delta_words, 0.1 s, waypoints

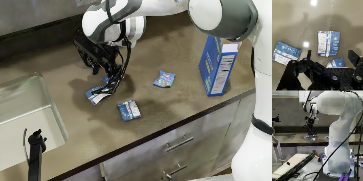R -122 758 734, -20 96 -20, -65 2 76, 88. Camera 824, 0 74 67, 100 0 0

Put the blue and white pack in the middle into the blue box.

R left 7 away 8 tipaway 1 cw 1 tipleft 1 open 1
